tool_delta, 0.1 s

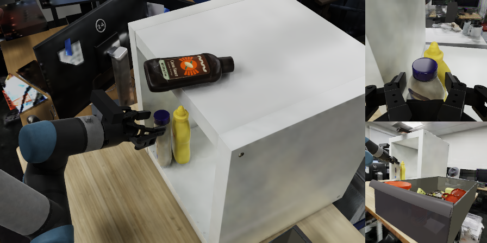R -75 649 628, 73 40 56, 61 1 -79, 56. Camera 847, 0 72 70, 100 0 0

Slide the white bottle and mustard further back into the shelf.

R505499510500500500499
